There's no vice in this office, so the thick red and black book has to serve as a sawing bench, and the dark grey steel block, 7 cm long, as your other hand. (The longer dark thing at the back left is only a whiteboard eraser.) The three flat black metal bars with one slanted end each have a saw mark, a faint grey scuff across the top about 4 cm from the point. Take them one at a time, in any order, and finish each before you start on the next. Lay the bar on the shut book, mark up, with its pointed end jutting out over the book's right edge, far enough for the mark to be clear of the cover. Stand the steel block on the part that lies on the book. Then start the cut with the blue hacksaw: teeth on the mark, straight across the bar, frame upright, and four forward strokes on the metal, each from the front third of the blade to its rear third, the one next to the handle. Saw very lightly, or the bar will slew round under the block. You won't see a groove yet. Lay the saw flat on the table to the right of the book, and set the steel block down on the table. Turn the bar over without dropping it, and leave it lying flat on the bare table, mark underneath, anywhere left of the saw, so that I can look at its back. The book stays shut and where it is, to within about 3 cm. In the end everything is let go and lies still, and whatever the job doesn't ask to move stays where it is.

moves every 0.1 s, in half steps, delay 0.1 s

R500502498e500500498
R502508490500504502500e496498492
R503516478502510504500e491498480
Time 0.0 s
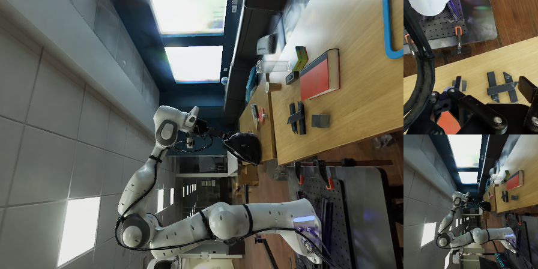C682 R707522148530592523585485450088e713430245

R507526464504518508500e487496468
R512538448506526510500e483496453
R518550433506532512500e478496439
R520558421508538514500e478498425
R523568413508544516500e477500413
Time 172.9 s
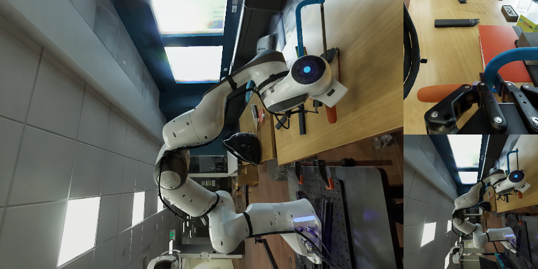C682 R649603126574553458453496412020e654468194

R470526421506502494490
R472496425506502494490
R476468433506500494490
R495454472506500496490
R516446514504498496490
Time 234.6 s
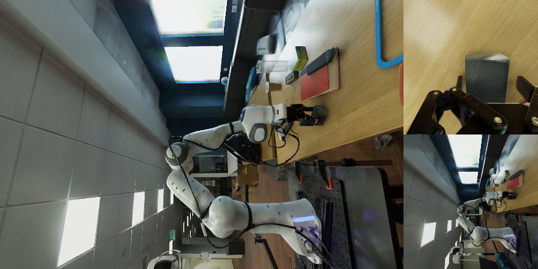C682 R692626127501600500541500409084e721463170

R496498514
R498496508
R500496502
R502496500
R502496498
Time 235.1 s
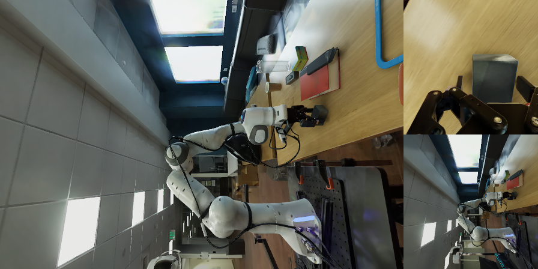C682 R691626129500600501542501409084e722463170

R502496498
R502496498
R502496498
R502496500
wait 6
R500500500500500498460
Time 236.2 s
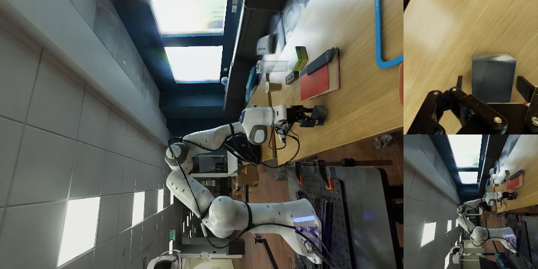C682 R691626129500600500542500409084e721463170

R500500500500500498460
R500500500500500498460
R500500500500500500460
R500500500500500500460
R500502502500500500460
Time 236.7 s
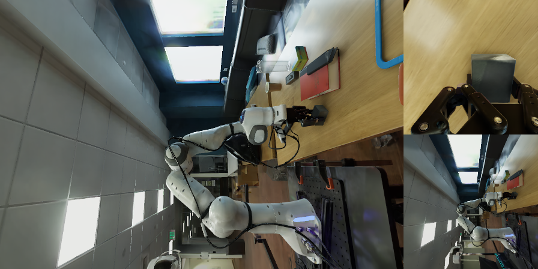C682 R691625128500600500542500409059e721462170

R500502502500500500460
R500502502500500500460
R500502502
R500502502
R500502500
R500502500
R500454500
R500408500
R498366498
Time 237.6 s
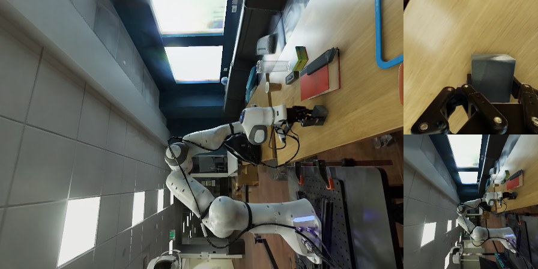C682 R690625129500600501542501409059e722460173

R500330488498504500490
R514352484496506496490
R513364478494514494490
R505378474496518494490
R483394459496528496490
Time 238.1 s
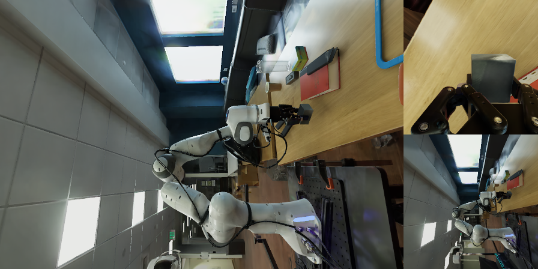C682 R688605128499600502539502408059e725450183

R468404441496534498490
R456424423494542498490
R447440406494546500490
R457452413494536500490
R449464407496538502490
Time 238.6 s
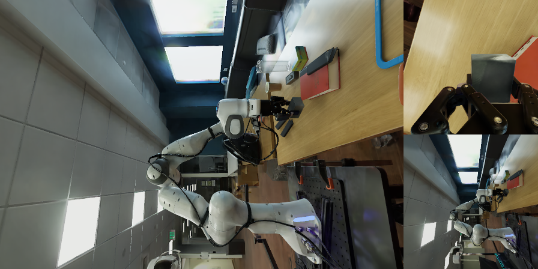C682 R682597122501600501519501402059e723446187

R441474404498542504490
R447476412498536504490
R441478404498538504490
R437480396496542502490
R449478405496536502490
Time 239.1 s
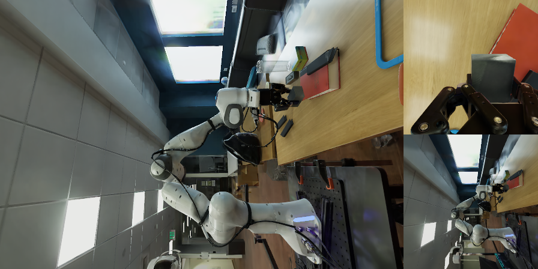C682 R674596113501600501497501400059e723451181

R443478400496540502490
R439480396496544502490
R451478405496536502490
R447480402496536504490
R449482403496536504490
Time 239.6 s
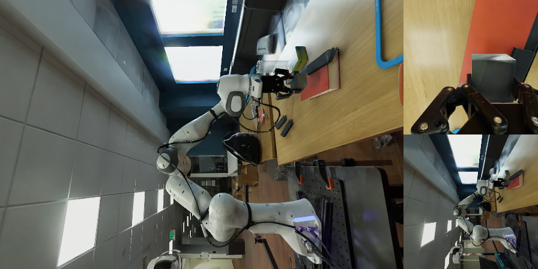C682 R665598103501600501474501403059e721459174

R453480407496534502490
R464490419496526502490
R474498433496518502490
R484500442498512502490
R492500450498510502490
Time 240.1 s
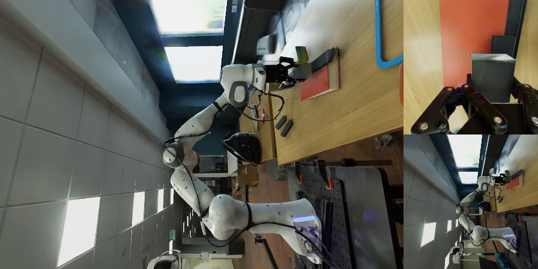C682 R658602095500600500459500409059e719466168

R494492450498508502490
R497486452496506500490
R495482452496506500490
R495482452494506500490
R493480454494506502490
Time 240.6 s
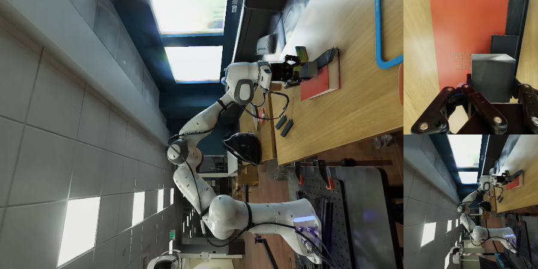C682 R658608094500600502456501410059e719471165

R495476454494504502490
R495470456496504502490
R495466456494504502490
R495466456494504502490
R495466458496504502490
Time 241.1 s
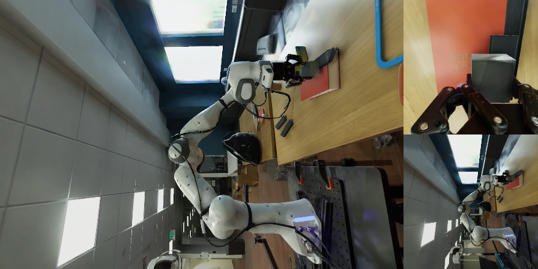C682 R657609094500600501456501410059e718472164

R497466458
R497470464
R497476478
R496486494
R496494506
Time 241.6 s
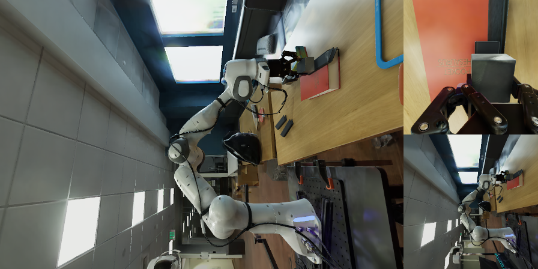C682 R657605087500600498454498411059e718472164

R498500512
R500502510
R502502506
R502502506
R502500504
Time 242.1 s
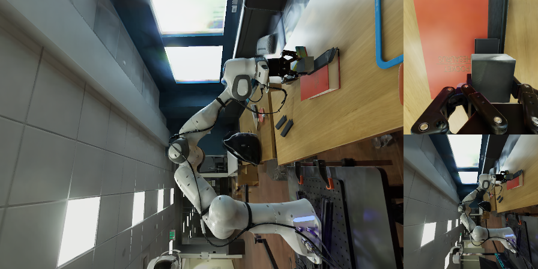C682 R656605088499600500454500411059e718472164

R504500504
R504500502
hold
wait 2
R498498500
hold
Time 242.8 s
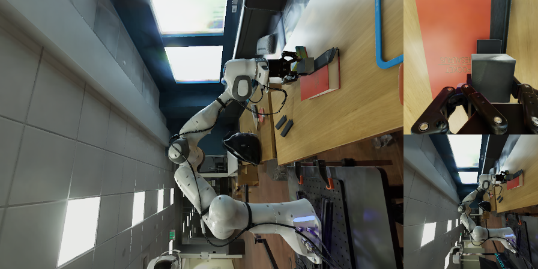C682 R657605089499600500454500411059e718472164

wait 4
R500504498
R500510498
R500516496
R500522496
R500526494
R498526492
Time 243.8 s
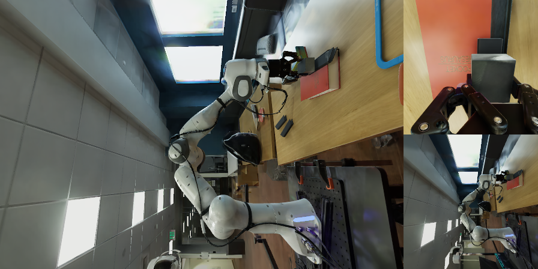C682 R657606089499600501454500411059e718472164

R498522492
R496518490
R496514490
R496512488
R498512488
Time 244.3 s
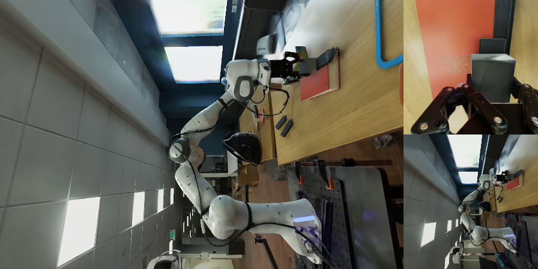C682 R657607089498600501454500411059e719473163

R498512488
R498510490
R496506490
R498502494
R500500496
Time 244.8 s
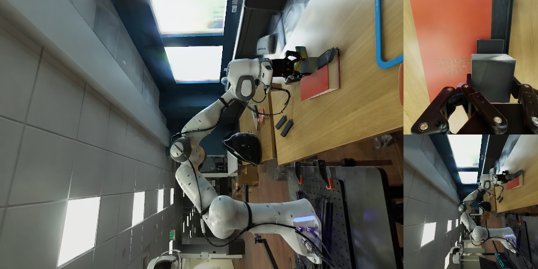C682 R656609088499600500454500411059e718474163

hold
hold
hold
hold
hold
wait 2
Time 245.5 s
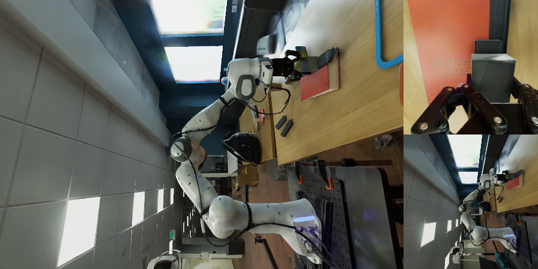C682 R656609088499600500454499411059e717475162

hold
hold
R500498504500500500529
R500498504500500500529
R500498504500500500529
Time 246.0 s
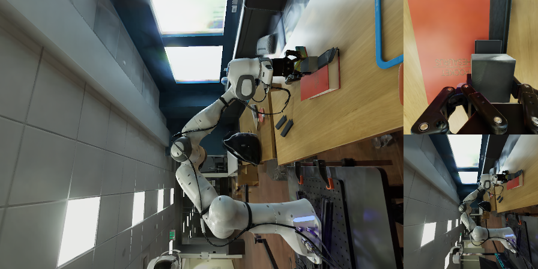C682 R656609087499600499454499411062e717475163

R502502506500500500522
R506516514502500500513
R507526520
R507526518
R504520510
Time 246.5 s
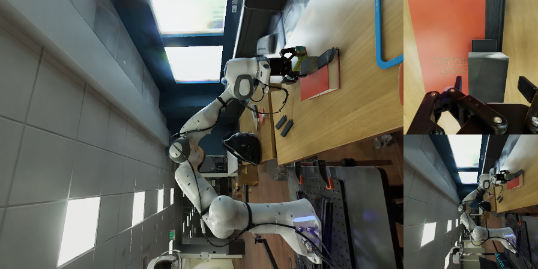C682 R656607087500600498454498411088e717473163

R500512502
R496506496
R496502494
R496500494
R498500494
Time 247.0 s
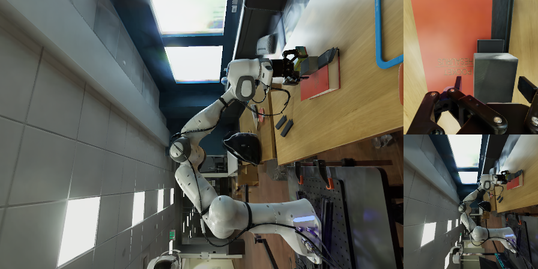C682 R657609089499600499454499411088e718474163

R494458500
R490414504502500502500
R473402525504498506491
R463404549508500508491
R470428561512502506493
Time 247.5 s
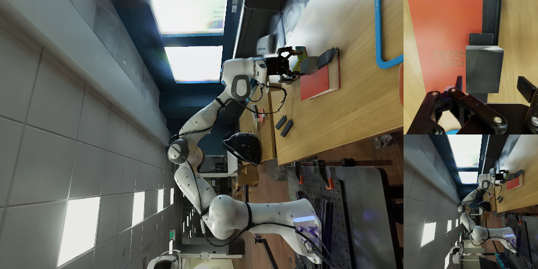C682 R653601087495600498456496410082e719471164

R464456579514504508489
R457476585516504512489
R449486592516504514491
R460490575512504512500
R454492571510502514491
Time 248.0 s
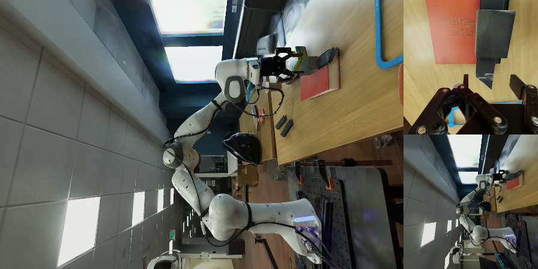C682 R643595098488599504456498410067e720467167

R450492574510502516491
R440492580513502518492
R454492565510502514500
R450498566510500516494
R446504568513500518494
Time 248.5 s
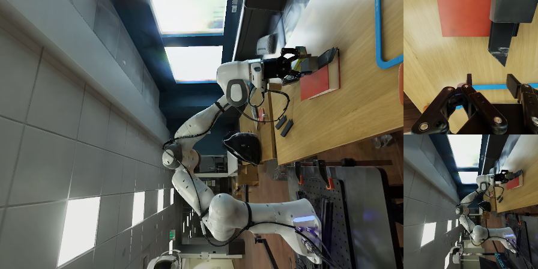C682 R632595110479597509455498410058e720466168

R436510576513500520494
R448508564513500518500
R446514564513500518500
R442518564513498518500
R434522570513498520500
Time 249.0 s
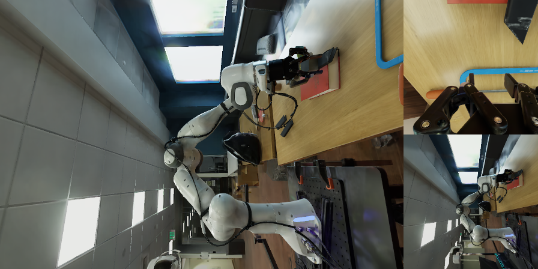C682 R624598119470595513455499410052e720469166

R446518560510498516500
R444522562512498516500
R440526562512498516500
R430530568512498516500
R440526558510500514500
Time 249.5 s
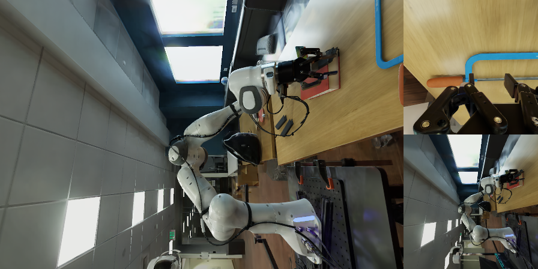C682 R614602129460590518456499410052e721474163

R440530558510500514500
R440534558510498514500
R438540562510498516500
R450536552510498512500
R457554537508500508500
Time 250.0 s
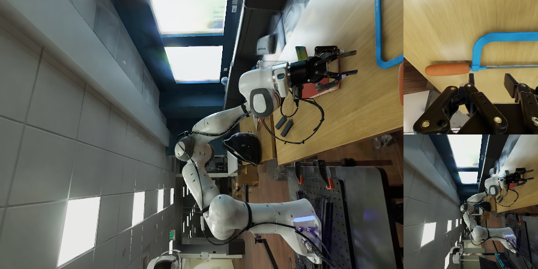C682 R603607140452585523456499410052e718482159

R467566521506500504500
R470574507
R474564501502500502500
R478558499
R484550496
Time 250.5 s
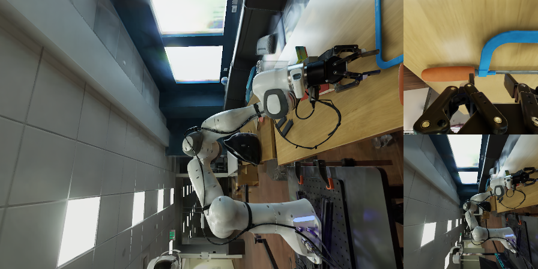C682 R599617145449582525458501409052e715491156

R488544494
R490540494
R492534494
R492530494
R492524496
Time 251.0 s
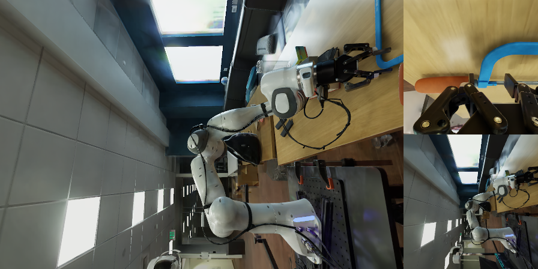C682 R598623144448582525458501409052e713497155

R496520500
R502516504
R506514506
R504512506
R502508506
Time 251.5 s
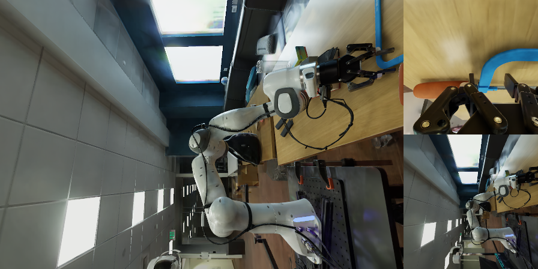C682 R598626144448582525458501409052e713499155

R500506506
R500506506
R500506506
R500506506
R500504506
R500502504
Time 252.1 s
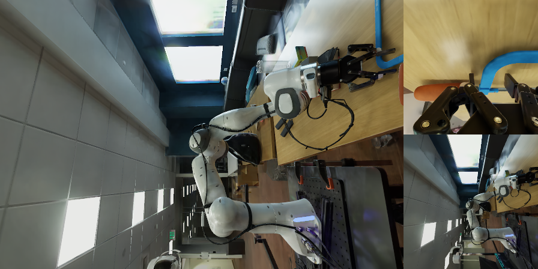C682 R598626145448582525457501410052e712499155

hold
hold
R504498498
R504498496
R504498496
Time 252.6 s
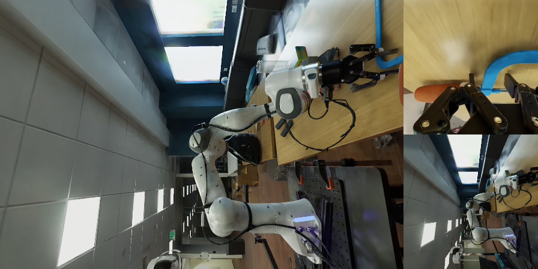C682 R598627145448582525457501410052e711499155

hold
hold
hold
hold
R500500504
